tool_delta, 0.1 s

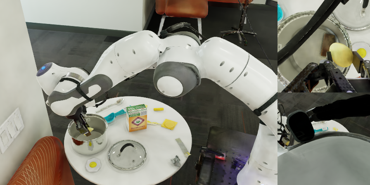R -218 837 874, 32 94 11, 29 1 -96, 41. Camera 973, 0 59 81, 100 0 0

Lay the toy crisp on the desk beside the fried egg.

R531590485487503537460
